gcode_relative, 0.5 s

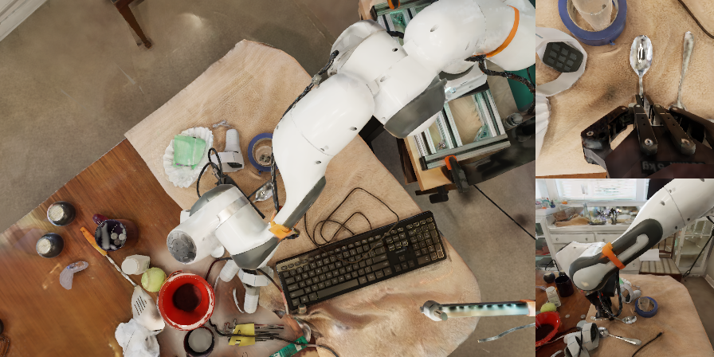R 607 236 30, -33 -16 -93, -43 90 0, 11. Camera 555 292 1152, -3 -11 -99, -97 26 0

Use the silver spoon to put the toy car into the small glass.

G91 G1 X0.2 Y0.2 Z0.2 A0.0 B0.1 C0.0 S29.6
